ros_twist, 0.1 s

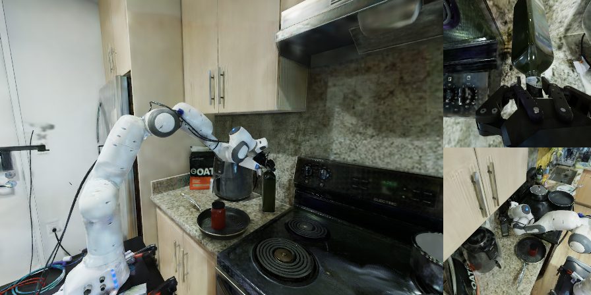R 822 -104 258, 72 -11 -68, 15 99 0, 46. Camera -36 -738 541, 61 78 -15, 79 -62 -1

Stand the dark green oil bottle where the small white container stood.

twist: {linear: {x: -0.006, y: 0.003, z: 0.010}, angular: {x: 0.00, y: 0.00, z: 0.00}}
gripper: {position: 0.070}
